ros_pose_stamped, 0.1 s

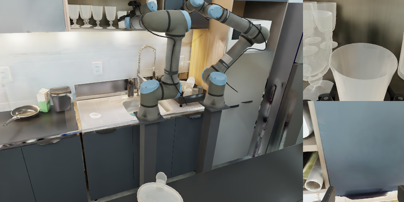R 429 -141 783, 94 -8 -34, -9 -100 0, 88. L 602 264 735, 78 53 -33, 57 -82 0, 63. Camera -1167 737 888, 84 -35 -42, -38 -93 3
right_pose: {position: {x: 0.4292, y: -0.1407, z: 0.7827}, orientation: {x: 0.819, y: -0.035, z: 0.572, w: 0.026}}
right_gripper: {position: 0.0876}
left_pose: {position: {x: 0.6017, y: 0.2639, z: 0.7348}, orientation: {x: -0.781, y: -0.241, z: -0.550, w: 0.172}}
left_gripper: {position: 0.0627}

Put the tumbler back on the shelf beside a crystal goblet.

right_pose: {position: {x: 0.4292, y: -0.1406, z: 0.7828}, orientation: {x: 0.819, y: -0.034, z: 0.572, w: 0.026}}
left_gripper: {position: 0.0294}
